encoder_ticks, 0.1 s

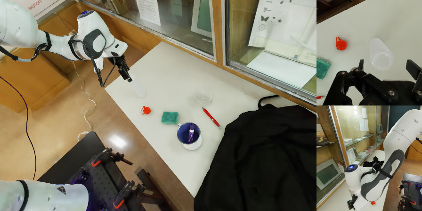R joints 27 30 1 -113 -1 144 55, 542 295 168, 1 1 -100, 45 89 1, 88. Camera 386 -399 703, 18 60 -78, 70 -64 -33
2357,2390,2063,760,2033,3687,2673,88

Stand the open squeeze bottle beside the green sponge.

2358,2385,2062,758,2030,3678,2673,88
